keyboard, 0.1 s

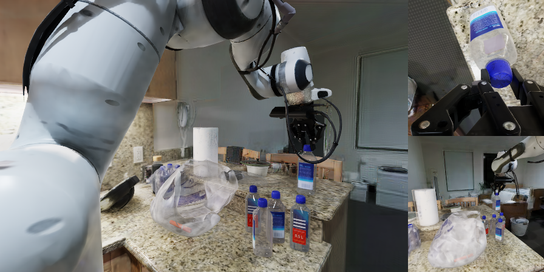R 387 91 728, 28 94 20, -51 -3 86, 31. Camera 435, 0 7 100, 100 1 0

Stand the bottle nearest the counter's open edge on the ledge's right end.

> d5 f7 w2 e1 x30
